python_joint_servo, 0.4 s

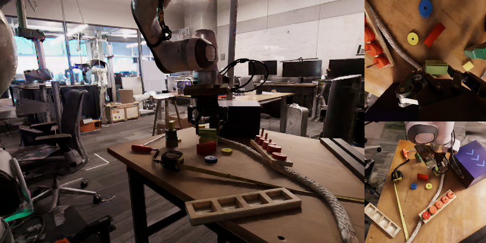R joints 28 36 -9 -95 3 130 -15, 641 235 38, -2 -1 -100, -56 83 0, 64. Camera 64 -311 258, 63 75 -22, 76 -65 -3
arm.servo_j([0.492, 0.625, -0.157, -1.658, 0.059, 2.268, -0.269])
arm.gripper.move(0.064)

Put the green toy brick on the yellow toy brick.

arm.servo_j([0.489, 0.624, -0.156, -1.677, 0.061, 2.308, -0.274])
arm.gripper.move(0.024)
